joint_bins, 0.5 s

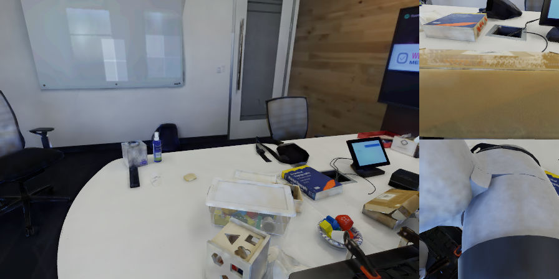R joints -44 69 -17 -92 99 122 -107, 392 -479 50, 72 20 -66, 29 -96 2, 78. Camera -147 603 660, 89 -28 -35, -29 -96 2

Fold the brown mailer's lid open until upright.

146 94 126 110 120 137 150 255
